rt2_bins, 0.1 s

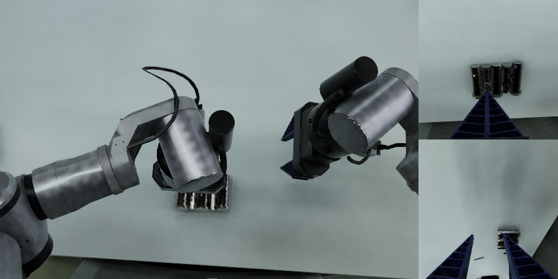R 388 -106 103, 0 24 -97, -100 0 0, 50. L 324 57 58, 0 -1 -100, -1 -100 1, 2. Camera 141 14 1122, 25 2 -97, 6 -100 0

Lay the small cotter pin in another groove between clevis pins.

0 128 128 128 128 128 128 132 127 126 127 128 128 128 255
